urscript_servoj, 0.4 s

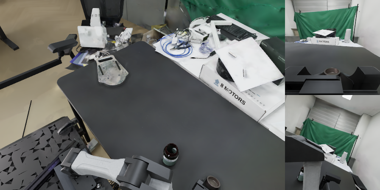R joints -60 154 81 71 -72 -4, 396 -359 33, 98 21 -2, 21 -98 1, 51. Camera 28 -381 862, 40 51 -76, 79 -62 0
servoj([-1.0426, 2.6936, 1.4066, 1.2322, -1.2580, -0.0652])
rq_move(78)

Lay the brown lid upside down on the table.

servoj([-1.0578, 2.7327, 1.4082, 1.2344, -1.2725, -0.0694])
rq_move(220)
